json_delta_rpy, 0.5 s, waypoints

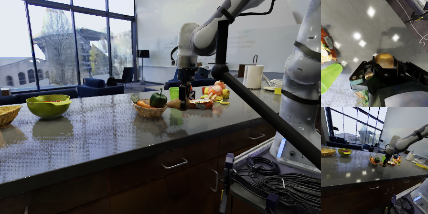R 381 188 72, 3 1 -100, -54 84 -1, 63. Camera -225 815 279, 76 -61 -24, -63 -78 0

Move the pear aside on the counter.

{"arm": {"position": {"x": 13.2, "y": 29.8, "z": -17.9}, "rotation": {"roll": -0.5, "pitch": 1.8, "yaw": 8.5}, "grip": 0.26}}
